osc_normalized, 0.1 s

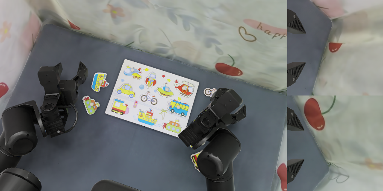R 462 -225 110, 66 -43 -62, -54 -84 1, 62. L 404 331 117, 74 28 -61, 36 -93 0, 63. Camera 173 -3 1015, 23 7 -97, 31 -95 0

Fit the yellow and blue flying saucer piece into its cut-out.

[0.003, -0.057, 0.015, 0.005, -0.003, -0.036, -0.18, 0.000, 0.000, 0.000, 0.000, 0.000, 0.000, -0.19]
